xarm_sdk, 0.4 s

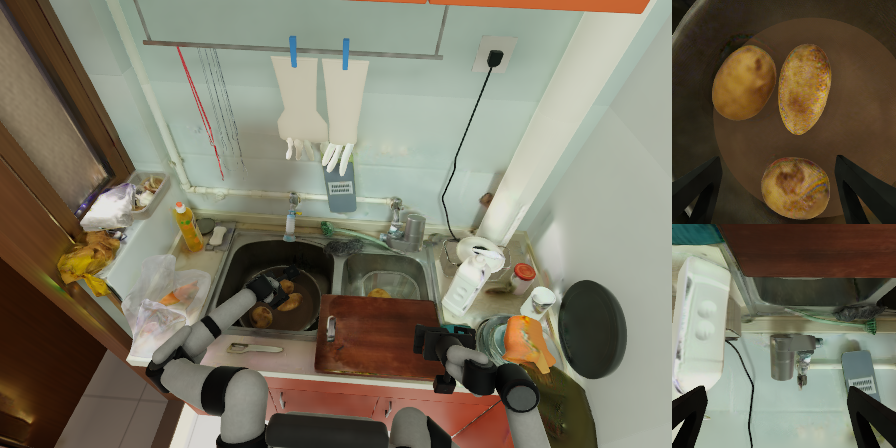R 276 -250 420, 78 1 -63, 0 100 0, 89. L 507 219 153, 39 -9 -91, -72 -65 -25, 71. Camera -108 -6 1189, 68 3 -73, 6 -100 2
right.set_servo_cartesian([275.8, -250.1, 420.3, 179.7, 50.9, -180.0])
right.set_gripper_position(844)
left.set_servo_cartesian([507.5, 219.1, 153.1, -164.8, -18.5, -53.0])
left.set_gripper_position(667)

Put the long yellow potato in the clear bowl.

left.set_servo_cartesian([508.4, 210.0, 71.7, -163.2, -16.6, -57.7])
left.set_gripper_position(674)
